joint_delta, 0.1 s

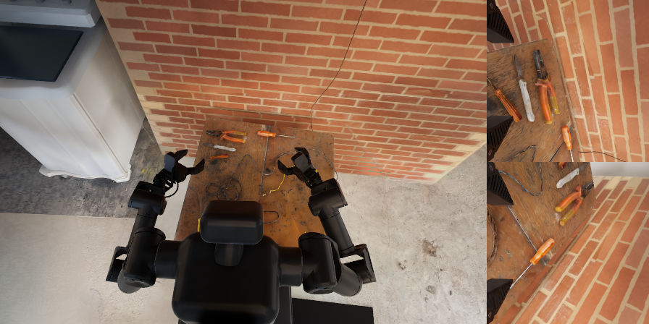R joints 1 -35 4 -124 -10 44 25, 545 -214 152, 76 40 -51, 58 -77 26, 89. L joints 3 27 2 -119 15 41 -21, 538 205 131, 81 -39 -43, -46 -89 -6, 87. Camera -161 -43 1319, 49 2 -87, 4 -100 0

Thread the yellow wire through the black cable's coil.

R469438540500513517552490 L496537488496505510457489
